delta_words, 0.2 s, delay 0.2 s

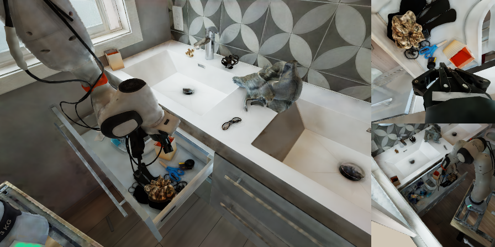R -95 588 454, 19 98 10, -33 -4 94, 0. Camera 447, -4 70 71, 100 5 0

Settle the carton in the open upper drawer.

R right 22 up 2 away 1 tipaway 1 cw 6 tipright 3 open 43
